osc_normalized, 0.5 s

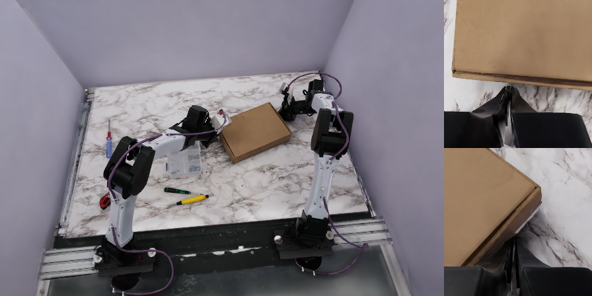R 519 -313 19, 35 79 -50, 88 -46 -11, 0. L 427 -35 30, 36 -67 -66, -91 -40 -9, 0. Camera -129 -25 949, 48 -3 -88, -9 -100 -2

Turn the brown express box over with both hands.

[-0.010, 0.010, 0.003, 0.004, 0.008, 0.013, 1.00, 0.001, -0.008, 0.010, -0.013, -0.012, -0.003, 1.00]
